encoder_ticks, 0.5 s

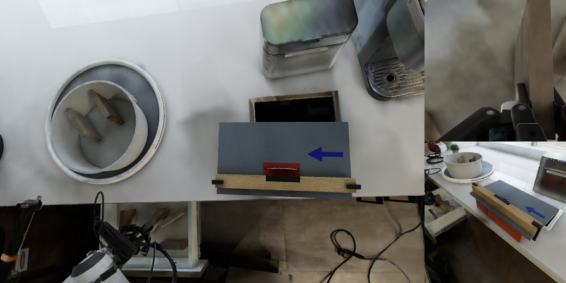R joints 14 12 32 -157 -88 140 -22, 294 205 -80, 48 -28 -83, -50 -87 0, 17. Camera 456 -173 881, 17 17 -97, 9 -98 -16
2208,2186,2411,259,1043,3641,1799,17

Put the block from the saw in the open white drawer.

2220,2215,2400,278,1034,3616,1815,0
